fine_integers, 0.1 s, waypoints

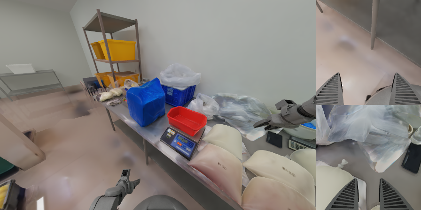R 487 -659 197, 48 -17 -86, -34 -94 -1, 50. L 344 232 -226, 51 1 -86, 0 -100 -1, 119. Base. Camera 50 25 623, 86 1 -51, 1 -100 0
48728,-65912,19732,29056,-5180,7936,4979,34363,23211,-22645,-30215,53,-8283,11908,0,0,0

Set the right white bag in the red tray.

48774,-65873,19721,28989,-5301,8044,5000,34357,23211,-22632,-30210,55,-8296,11908,-682,-1343,12
